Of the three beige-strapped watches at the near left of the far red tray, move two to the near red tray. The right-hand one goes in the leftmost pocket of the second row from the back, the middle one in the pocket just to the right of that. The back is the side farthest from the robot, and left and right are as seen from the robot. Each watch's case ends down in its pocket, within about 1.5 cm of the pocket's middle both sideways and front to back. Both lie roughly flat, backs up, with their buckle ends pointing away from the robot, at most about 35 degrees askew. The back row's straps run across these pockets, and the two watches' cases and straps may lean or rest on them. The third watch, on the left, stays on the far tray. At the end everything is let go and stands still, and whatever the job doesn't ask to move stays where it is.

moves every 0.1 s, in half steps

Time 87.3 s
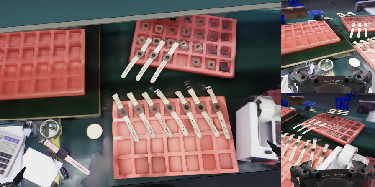C569 R618705293461556573589502546101e629670152 L398706270522558578596499473101e416667128

R480504520498504500460
R460508541498506500460
R427510560496506502461e542482544
R418512571494512501480e555474563
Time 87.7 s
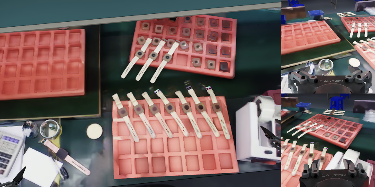C569 R611707304467557575592503539057e635669159 L398706270522558578596499473101e416667128

R401524578488516499492
R394524587486522499500
R386524591486524499500e587454678
R390534593484528499500e577430723
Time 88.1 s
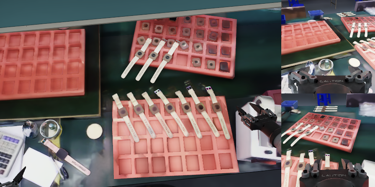C569 R593711322480563575598507521053e648663187 L398706270522558578596499473101e416667128

R385542597480534498500e553412775
R383548596478538498500e510398810
R385554597476540498500e453400813
R398548594478536496500
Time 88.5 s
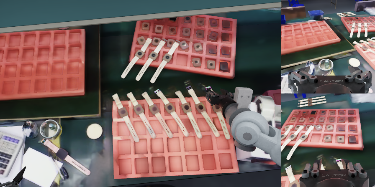C569 R571720340499574567599508492053e647646242 L398706270522558578596499473101e416667128

R411542599482534496500
R411542599484536499500
R413544601486536499500
R413546601488534499500
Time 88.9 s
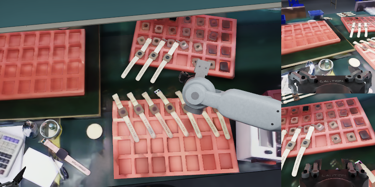C569 R551729359515582556594505467053e619641279 L398706270522558578596499473101e416667128

R417548597488532499500
R420550594488528499500
R433544585492524499500
R443540575494520499500e390562539
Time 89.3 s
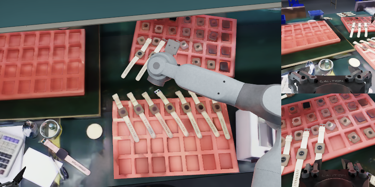C569 R535738376525585546587501451053e591648295 L398706270522558578596499473101e416667128

R455534560496514502500e414564523
R460534549496510502500
R482518529498506500500
R495504512
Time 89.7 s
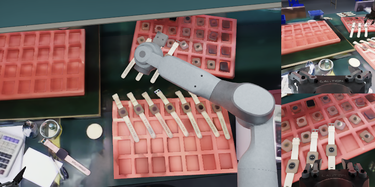C569 R528743383527586543585500447053e578656298 L398706270522558578596499473101e416667128

R504500502
hold
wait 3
R507516513
R514530525
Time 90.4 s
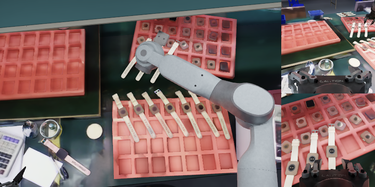C569 R528744385526586543585501447053e578656298 L398706270522558578596499473101e416667128

R522538530
R520536528e490538497
R518532524e492538497
R511532515
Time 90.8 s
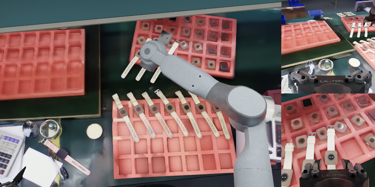C569 R533752390527586543584500446053e576663297 L398706270522558578596499473101e416667128

R505520510
R503512508
R502506504500500500471
R502502502500500500471
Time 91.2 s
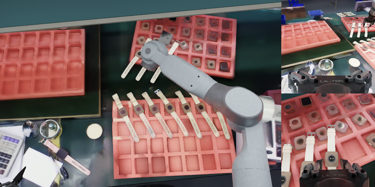C569 R533754392527587542584501446040e575665297 L398706270522558578596499473101e416667128

R500500500500500500480
R500500500500500500489
R500500500500500500489
R500500500500500500489
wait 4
R500484502
R500468502
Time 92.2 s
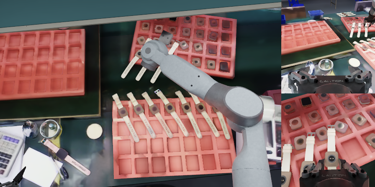C569 R533754392527587542584500446036e575664297 L398706270522558578596499473101e416667128

R500438502
R500420502
R485404483502490500490
R473400460502482500490
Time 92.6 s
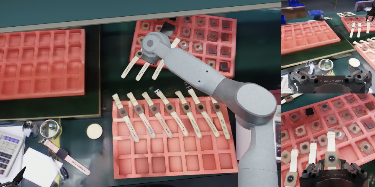C569 R533737389526586543586500449036e580657297 L398706270522558578596499473101e416667128

R448430423502472500490e559470489
R431460396502466500490e557482487
R422490377500458500490
R424496377500454500490
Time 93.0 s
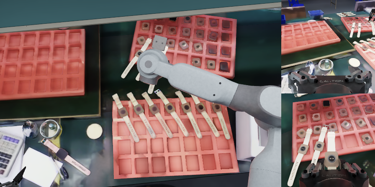C569 R522729372516586548594501467036e590652295 L398706270522558578596499473101e416667128

R430502378500454500490
R430502378500452500490
R430502378502450500490e521472492
R432502378502450500490e510466495
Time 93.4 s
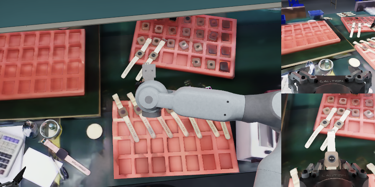C569 R508730348499586551600502500036e597650293 L398706270522558578596499473101e416667128

R436502378502454498490
R436502378500456498490
R436512382500460498490
R437518388502466500490
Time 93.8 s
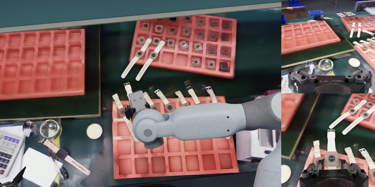C569 R494731323483585549595500532036e595647294 L398706270522558578596499473101e416667128

R448528403500474500490e461490513
R457534416498480500490e455488512
R471530439500488498490
R476528450500492498490
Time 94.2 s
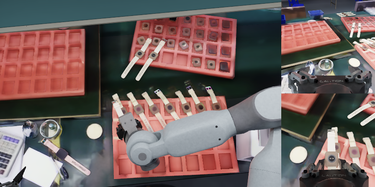C569 R486736309477585547590501543036e588646296 L398706270522558578596499473101e416667128

R486516473
R497506490
hold
hold
R502518500
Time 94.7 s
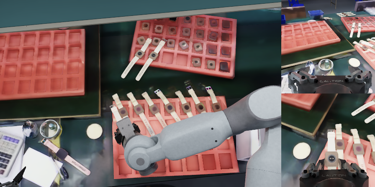C569 R484739305477586546589500545036e585648297 L398706270522558578596499473101e416667128

R502536500
R502550498
R500550500
R502544500
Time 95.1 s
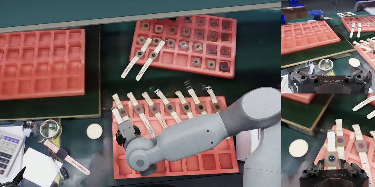C569 R484748305477586546590500545036e584652297 L398706270522558578596499473101e416667128

R502536500
R500526500
R500518500
R500508500502498500514
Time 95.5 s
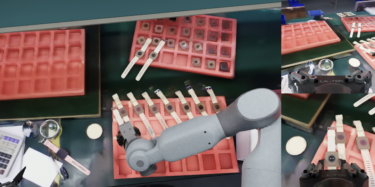C569 R485752306477586546589500545037e583655297 L398706270522558578596499473101e416667128

R500504500502498500510
R500502498500500500507
hold
hold
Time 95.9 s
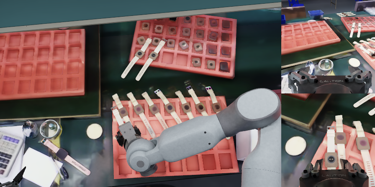C569 R485752306477585547589500545045e583655297 L398706270522558578596499473101e416667128

hold
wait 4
R500476502
R502454504
R507434535502506502507
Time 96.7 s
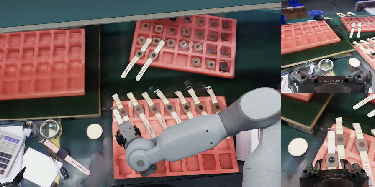C569 R485747306477586546590500544046e584652297 L398706270522558578596499473101e416667128

R517430558500514502507
R530446597502528500505
R538466624502538500500
R543486632500548500500
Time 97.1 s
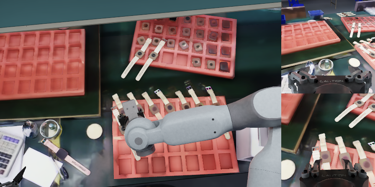C569 R491739324487586549597501525052e587648296 L398706270522558578596499473101e416667128

R545492636502554500500e482496504
R541498628502554500500e469502507
R542498624500554500500
R542498624500554500500
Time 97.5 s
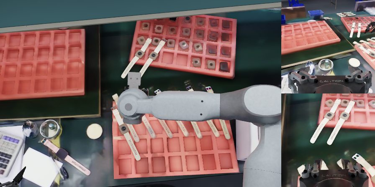C569 R499738348506586550599500487052e581649297 L398706270522558578596499473101e416667128

R541498626500554500500
R543502626500552500500
R545502626502548500500
R544506614502538500500e446544501
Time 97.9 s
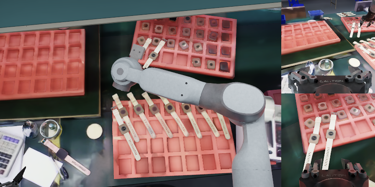C569 R506739372522586546590500456052e569653298 L398706270522558578596499473101e416667128

R541510602500530500500e448548500
R533520579498520502500
R528516567500512500500
R521508538500508500500
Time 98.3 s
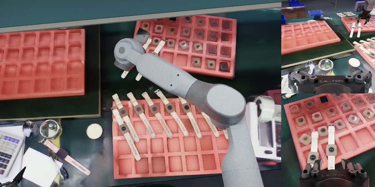C569 R511742386527587542584500446052e561660298 L398706270522558578596499473101e416667128

R513502515
R504498504
hold
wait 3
R507516513
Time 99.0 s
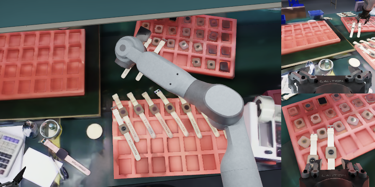C569 R512742387528587542583500444052e560660298 L398706270522558578596499473101e416667128

R514532521
R522542524
R520542524502500498500
R516534519
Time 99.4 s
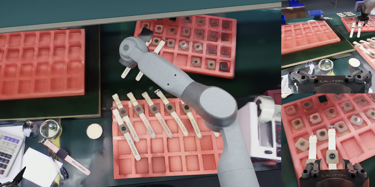C569 R515750392527586543583501445052e557664297 L398706270522558578596499473101e416667128

R515530513
R511520511e488524495
R507516509e490522495
R500510502498500500472
